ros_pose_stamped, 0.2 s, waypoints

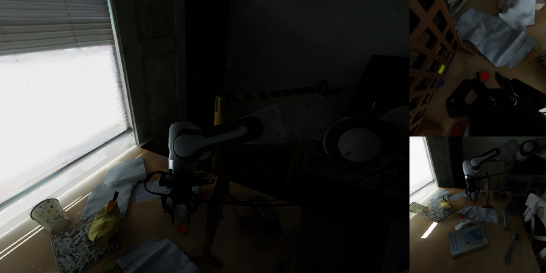R 639 331 45, -39 37 -84, 69 72 0, 51. Camera 292 589 668, 58 -61 -54, -72 -70 2
pose: {position: {x: 0.6393, y: 0.3309, z: 0.0452}, orientation: {x: -0.356, y: -0.892, z: -0.105, w: 0.258}}
gripper: {position: 0.0506}

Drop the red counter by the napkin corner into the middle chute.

pose: {position: {x: 0.6377, y: 0.3292, z: 0.0440}, orientation: {x: -0.356, y: -0.892, z: -0.104, w: 0.258}}
gripper: {position: 0.0504}
